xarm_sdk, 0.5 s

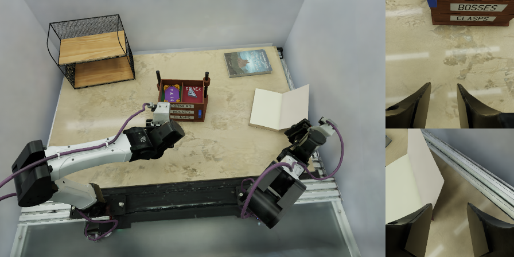R 222 -485 86, 78 -52 -35, -62 -71 -33, 51. L 216 54 135, 75 -5 -66, -9 -100 -2, 38. Camera -166 -35 902, 47 -3 -88, -8 -100 -1
right.set_servo_cartesian([221.9, -485.2, 85.7, -136.9, -61.3, -80.8])
right.set_gripper_position(493)
left.set_servo_cartesian([215.8, 53.5, 135.4, -178.1, -48.7, -6.5])
left.set_gripper_position(363)

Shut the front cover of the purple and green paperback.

right.set_servo_cartesian([256.7, -483.0, 125.4, -147.4, -70.6, -69.5])
right.set_gripper_position(365)
left.set_gripper_position(364)
